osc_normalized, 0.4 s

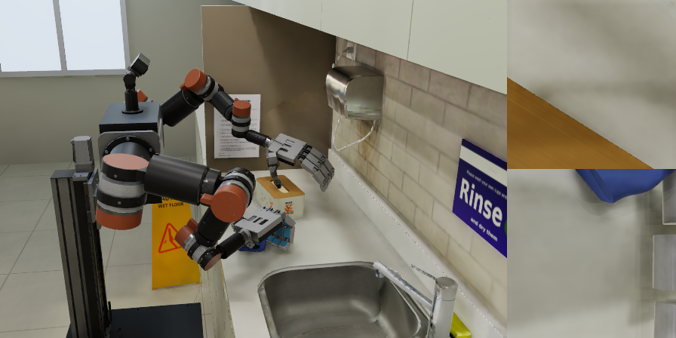R 419 -260 17, 20 17 -97, -97 -10 -21, 19, tips -99 -71 131, -95 -105 132, -65 -113 122, -40 -130 120. L 578 33 117, 18 35 -92, 97 -21 11, 144, tips -104 36 147, -158 206 126, -126 220 127, -95 235 127. Camera 173 -1768 840, 13 93 -34, 99 -14 0

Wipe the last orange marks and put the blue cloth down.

[0.005, 0.000, 0.012, 0.000, 0.000, 0.000, 0.72, 0.000, 0.000, 0.000, 0.000, 0.000, 0.000, 0.000, 0.000, 0.000, 0.000, 0.000, 0.000, 0.000, 0.000, 0.000, 0.000, 0.000, 0.000, -0.99, 0.000, 0.000, 0.000, 0.000, 0.000, 0.000, 0.000, 0.000, 0.000, 0.000, 0.000, 0.000]
